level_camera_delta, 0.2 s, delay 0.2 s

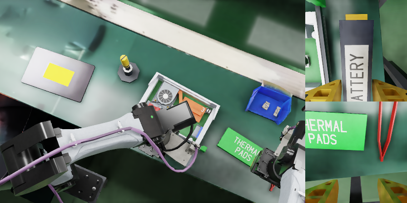R 293 961 49, 0 100 0, 87 0 -49, 39. L 34 1001 124, 21 97 -10, -52 3 -85, 30. Camera 1064, 0 97 24, 100 0 0

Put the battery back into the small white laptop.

R500500500500500500501 L510460534503498509489
